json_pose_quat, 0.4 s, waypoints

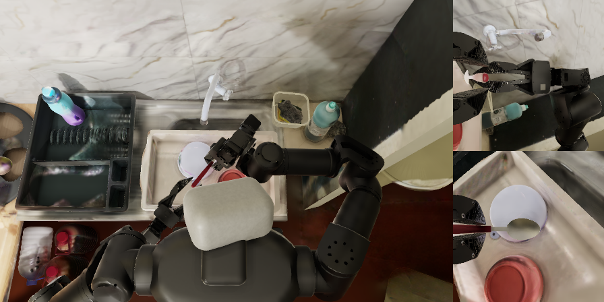R 331 56 146, 1 35 -94, -60 -74 -29, 11. L 258 105 171, 70 -67 24, -60 -74 -30, 32. Camera 28 -10 1215, 31 1 -95, 1 -100 -1
{"right": {"position": [0.331, 0.056, 0.146], "rotation": [0.172, -0.932, 0.314, 0.053], "gripper": 0.011}, "left": {"position": [0.258, 0.105, 0.171], "rotation": [0.171, 0.528, -0.315, 0.770], "gripper": 0.032}}

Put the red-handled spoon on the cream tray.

{"right": {"position": [0.330, 0.056, 0.146], "rotation": [0.172, -0.932, 0.313, 0.052], "gripper": 0.000}, "left": {"position": [0.250, 0.113, 0.169], "rotation": [0.170, 0.530, -0.311, 0.770], "gripper": 0.035}}
